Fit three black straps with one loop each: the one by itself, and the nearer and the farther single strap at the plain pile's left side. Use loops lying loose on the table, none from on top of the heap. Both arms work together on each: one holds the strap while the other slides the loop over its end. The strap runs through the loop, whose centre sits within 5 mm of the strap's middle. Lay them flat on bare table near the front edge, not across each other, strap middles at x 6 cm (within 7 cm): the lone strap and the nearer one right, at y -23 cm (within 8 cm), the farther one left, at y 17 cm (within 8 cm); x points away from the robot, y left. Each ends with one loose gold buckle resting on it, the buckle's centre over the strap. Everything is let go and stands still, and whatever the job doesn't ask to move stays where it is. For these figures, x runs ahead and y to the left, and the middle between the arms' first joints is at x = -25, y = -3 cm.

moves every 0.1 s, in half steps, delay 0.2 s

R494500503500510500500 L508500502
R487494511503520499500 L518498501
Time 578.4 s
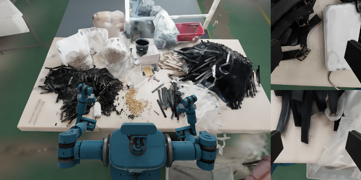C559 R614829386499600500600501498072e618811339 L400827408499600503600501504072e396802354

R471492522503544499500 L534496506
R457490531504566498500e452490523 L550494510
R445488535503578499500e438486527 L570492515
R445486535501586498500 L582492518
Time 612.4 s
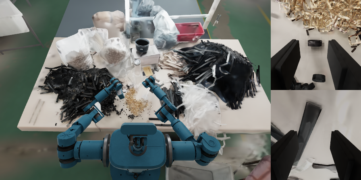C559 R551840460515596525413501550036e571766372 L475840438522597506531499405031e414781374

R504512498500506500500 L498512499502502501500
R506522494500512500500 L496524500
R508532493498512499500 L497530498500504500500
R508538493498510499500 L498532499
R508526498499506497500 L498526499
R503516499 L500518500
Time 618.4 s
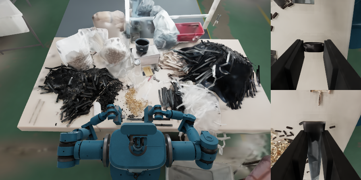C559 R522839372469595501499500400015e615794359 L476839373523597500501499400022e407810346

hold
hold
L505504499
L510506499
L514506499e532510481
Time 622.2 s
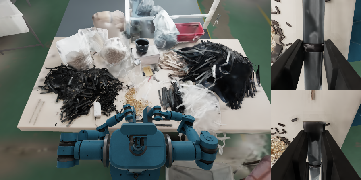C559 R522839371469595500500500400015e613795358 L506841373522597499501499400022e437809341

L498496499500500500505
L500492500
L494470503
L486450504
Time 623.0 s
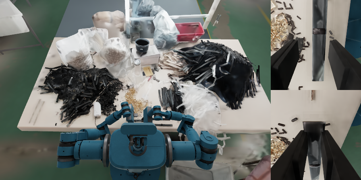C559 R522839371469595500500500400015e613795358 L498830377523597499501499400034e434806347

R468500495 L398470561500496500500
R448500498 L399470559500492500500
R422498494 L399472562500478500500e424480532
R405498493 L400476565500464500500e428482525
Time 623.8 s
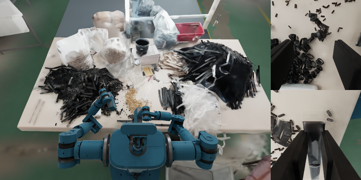C559 R495840369469595499499499400015e589794358 L457820402521597507536499407059e409800358

R452514495 L480496514500486500500
R479528497 L493498505
R496530500e501496505
R498524499e506492510
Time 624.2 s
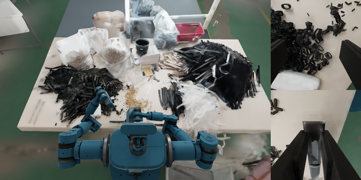C559 R484842369469595500499500400015e579791357 L452819406521597510548499412060e407800359

R502520504
R502516501
R502512501501502498516
R502508501501502498516e503490511
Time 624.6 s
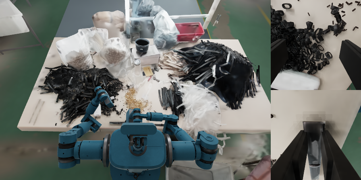C559 R484846369469595500500500400015e580791358 L451819406521597510548499412060e407800359

R500502500500500500508e505488512
R502500504
hold
hold
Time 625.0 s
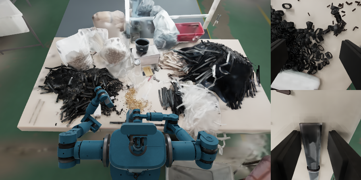C559 R484848368470595500499499400030e580790359 L451819406521597510548499412060e407800359

R500486500
R500472500
R510448510
R517428519
R541430549500500500540
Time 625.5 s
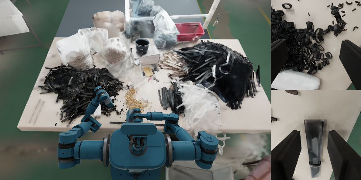C559 R485842369470595500499500400030e582787361 L451819406521597510548499412060e407800359

R565438572500498500540
R581450584501492491530
R584458586502486485514
R589468586504474477500e507456527
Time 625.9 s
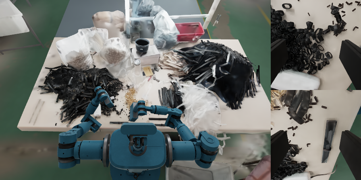C559 R497829381472596498503499400071e587780368 L451819406521597510548499412060e407800359

R594480585505464468500e488458521
R589486577507462465500
R593486579512460463500
R585488572515464467500
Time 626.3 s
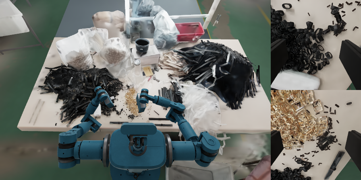C559 R518825399494600498528500404072e589770374 L451819406521597510548499412060e407800359

R575488566514468471500e493496500
R552492546509478480500e491516492
R526500519504488489500
R514500508503494495500
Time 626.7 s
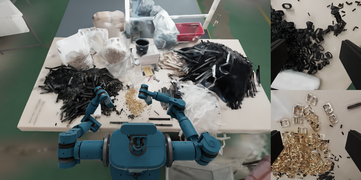C559 R534822413515598509549500413072e588763377 L451819406521597510548499412060e407800359

R503500502
hold
hold
hold
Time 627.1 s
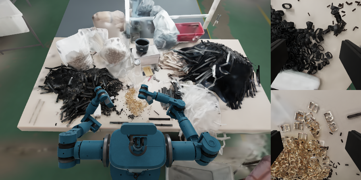C559 R535822414516598511552501415072e589765377 L451819406521597510548499412060e407800359

R508510498496492502460
R516520496494482506460
R536542493488464514469
R551560488483448518485e582570474
R554568490484454516494e566574466
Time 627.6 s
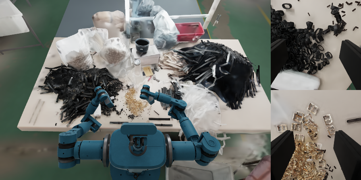C559 R539826413510599509566500425035e595769376 L451819406521597510548499412060e407800359

R540570486483462513500
R525552493490482506500
R510534499
R501518498e489522487
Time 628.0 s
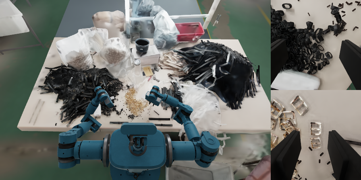C559 R548839412500600500584500446030e606779371 L451819406521597510548499412060e407800359

R501506498e490516490
R497502498
hold
hold
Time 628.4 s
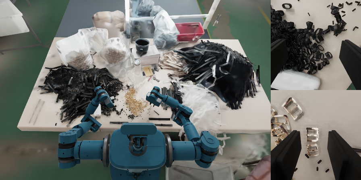C559 R548841412500600500584500445030e606781369 L451819406521597510548499412060e407800359

R496512495
R492524491
R493532492
R496534495
R499526497e488524484
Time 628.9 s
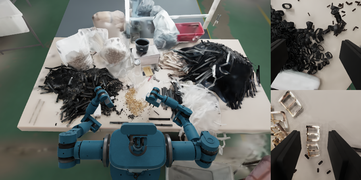C559 R547845411499600499584500445030e605783368 L451819406521597510548499412060e407800359

R501516498e488522484
R498508496500500500482
R498504499500500500482
R500502500500500500491
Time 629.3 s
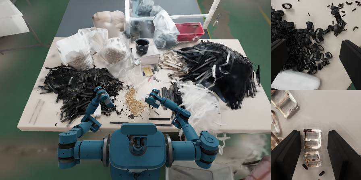C559 R547849410500600500584500445020e604786366 L451819406521597510548499412060e407800359

R500500500500500500494
R500494500500500500495
R500488500500500500495
R501460498500502500505
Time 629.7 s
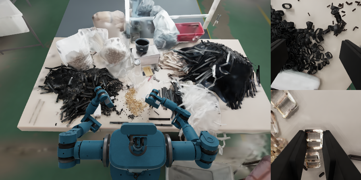C559 R547849410500600500584500445017e604786366 L451819406521597510548499412060e407800359

R500436496500506500500
R511448458502542501500e500526479
R519470419502576501500e502566448
R520492394498588503500
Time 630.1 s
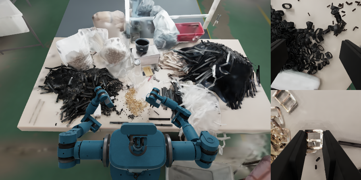C559 R548838407500600501574500433017e604789364 L451819406521597510548499412060e407800359

R524498391499594502500
R519510403499582502500
R514518416499568502500
R509526452499536502500
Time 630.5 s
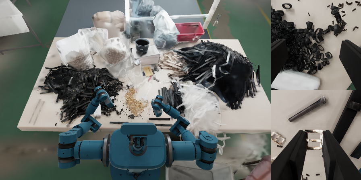C559 R552838385500600500516500401017e603802351 L451819406521597510548499412060e407800359

R500530484499508502500
R502518497
R501506498
hold
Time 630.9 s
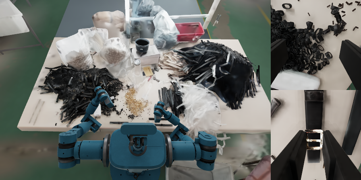C559 R553842379499600500499500400017e603808343 L451819406521597510548499412060e407800359

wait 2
R500512500
R500524500
R501524498
R501520498
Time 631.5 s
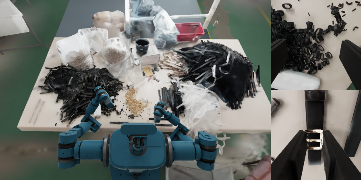C559 R552845379499600500498500400017e603809342 L451819406521597510548499412060e407800359

R500512500500500500514
R501506498500500500512
R500502500500498500505
hold
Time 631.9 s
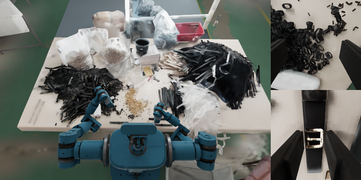C559 R553848378499600500498500400030e604810341 L451819406521597510548499412060e407800359

hold
hold
R500488500
R500476500
R495458516500484500500
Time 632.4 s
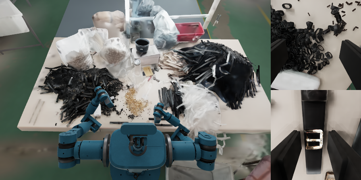C559 R553848378499600499499499400030e604809342 L451819406521597510548499412060e407800359

R488444532500466500500
R478460561500438500500
R474482582500414500500
R477488588503410499500
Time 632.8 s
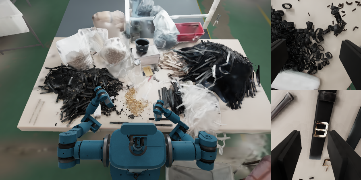C559 R550839384499600498528499404030e603802351 L451819406521597510548499412060e407800359

R476488590503412499500
R479498576501424498500
R484506564501438498500
R492518534501466498500e482488508
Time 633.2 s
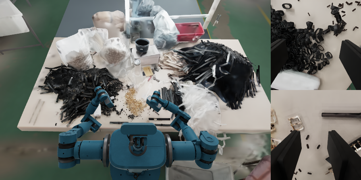C559 R546838403500600499581500442030e604790363 L451819406521597510548499412060e407800359

R498526508500492500500e487514490
R497516498
R500504500
hold
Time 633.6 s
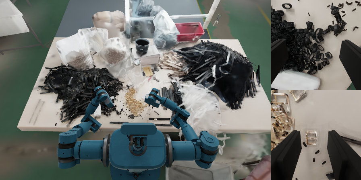C559 R545841407500600500589500455030e602786366 L451819406521597510548499412060e407800359

hold
R498514496
R494526494500498500500
R494532494
R498532496
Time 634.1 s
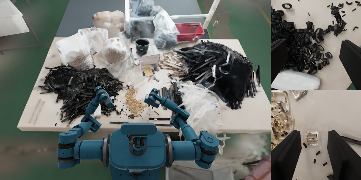C559 R545844407499600500589500455030e602787365 L451819406521597510548499412060e407800359

R499524497
R500516500
R500508500500500500482
R500504500500500500482
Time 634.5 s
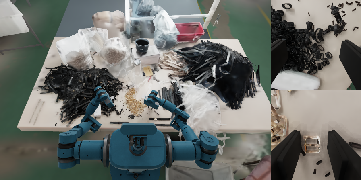C559 R544849407500600499589500455030e601789364 L451819406521597510548499412060e407800359

R500502500500500500491
R500500500500498500495
R500496500500498500495
R500490500501500498495
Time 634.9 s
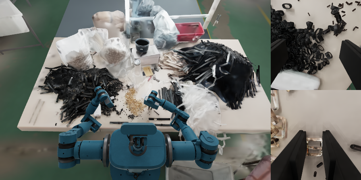C559 R544849407499600499590500456017e601789364 L451819406521597510548499412060e407800359

R501464498500502500505
R500440496
R513448461500532500500
R527464425500560500500
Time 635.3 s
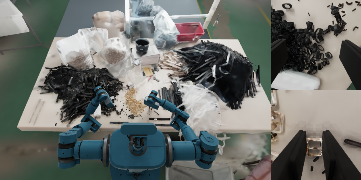C559 R545843405501600499590499456017e602791362 L451819406521597510548499412060e407800359

R536486398500572500500e508576431
R539498389500580500500e498586411
R536504382499582502500
R538502383501582503500
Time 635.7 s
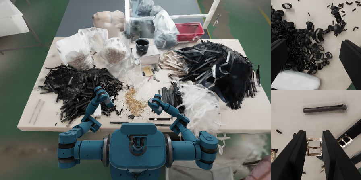C559 R552838386501600499553499415017e603800353 L451819406521597510548499412060e407800359

R529510401499566502500
R524518419499552502500
R513524457499530502500
R502530485499508502500
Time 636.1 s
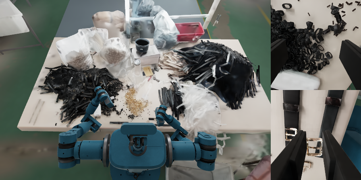C559 R558839366500600500503500400017e601813336 L451819406521597510548499412060e407800359

R502516497
R503504499
hold
hold
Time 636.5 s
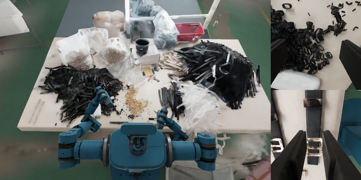C559 R558842364499600500498500400017e602816330 L451819406521597510548499412060e407800359

R501512503
R500522504
R502524501
R503520499
R503512499498500499517
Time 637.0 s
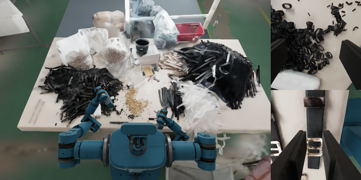C559 R558846364499600500498500400017e604816329 L451819406521597510548499412060e407800359

R500506500498500499517
R499502502500500500509
hold
hold
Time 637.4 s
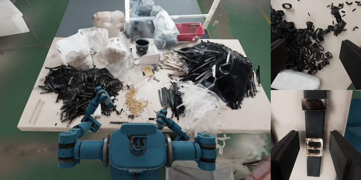C559 R558848364499600499498499400034e604816328 L451819406521597510548499412060e407800359

hold
R500488500
R500478500
R495460516
R491446532501498503500
R480462571502496508500
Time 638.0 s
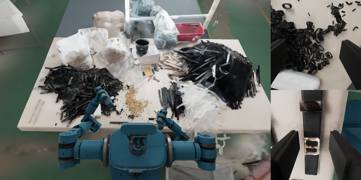C559 R558844364500600498499498400034e603815331 L451819406521597510548499412060e407800359

R475484603501496510500
R479490613499496509500
R477492612499496509500
R476492613500498507500
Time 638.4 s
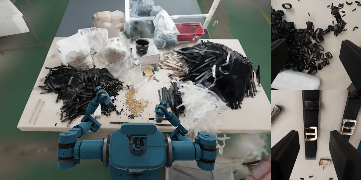C559 R554839383494600498502499400034e601808344 L451819406521597510548499412060e407800359

R477490612500496507500
R477490612501496510500
R477490612501496510500
R481502588499498506500
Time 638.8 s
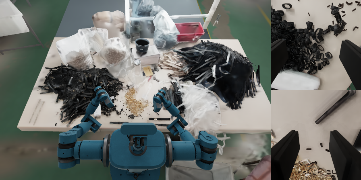C559 R549838407487599498506499400034e599797357 L451819406521597510548499412060e407800359

R485512570500498504500
R492520537
R499522509
R500514500
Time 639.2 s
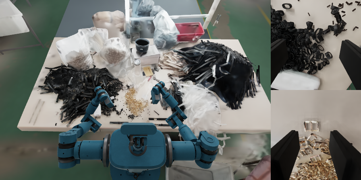C559 R546840422483599498507499400034e597789364 L451819406521597510548499412060e407800359

R498504499
R500500500
Re510496503
hold
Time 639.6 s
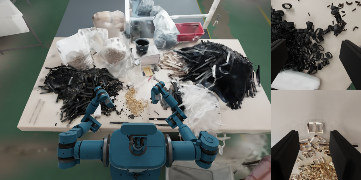C559 R545841423483598498508500400034e597788365 L451819406521597510548499412060e407800359

hold
hold
hold
hold
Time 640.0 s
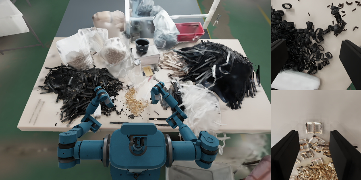C559 R545841422483598498508499400034e597789364 L451819406521597510548499412060e407800359

R500514500499504502500
R500526500
R501530498
R501530498500502500500
R501524498
R500516500
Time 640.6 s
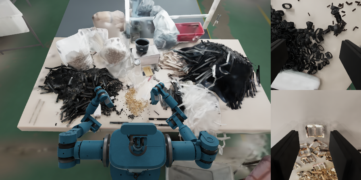C559 R544846422481598499506500400034e597790363 L451819406521597510548499412060e407800359

R500508500500500500483
R500502500500500500483
R500500500500500500492e510492506
R500500500500500500494e510492506
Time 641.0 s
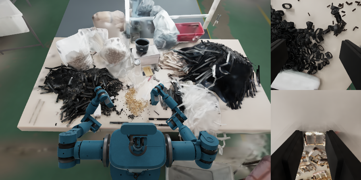C559 R545848422481598499505499400022e598790363 L451819406521597510548499412060e407800359

R504496500499500497494
R500488500500500500495
R498462499500500500505
R496438495
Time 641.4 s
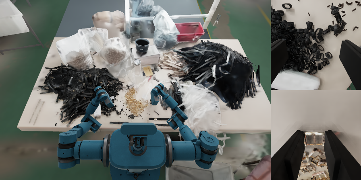C559 R545848422482598498506499400022e598789364 L451819406521597510548499412060e407800359

R462448474
R431470448502502501500
R411486430
R404498422499500502500
